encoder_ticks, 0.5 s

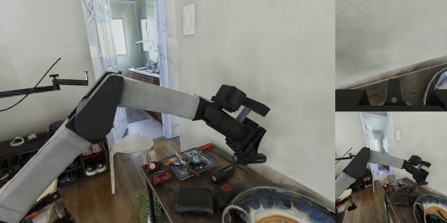R joints -2 140 120 -17 10 8, 638 -45 107, 77 -20 -61, -26 -97 -1, 28. Camera 218 -370 438, 40 86 -33, 90 -44 -6
2025,3646,3410,1852,2160,2144,28

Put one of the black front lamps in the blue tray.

2002,3605,3396,1817,2383,2347,0
